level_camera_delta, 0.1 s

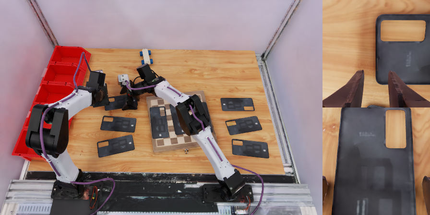R -178 974 587, -90 40 -17, -18 0 98, 92. L -267 949 557, -8 84 53, 98 -2 17, 23. Camera 992, 1 87 49, 100 -1 0

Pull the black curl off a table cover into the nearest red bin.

R509528493494503492498 L500500500500500500499
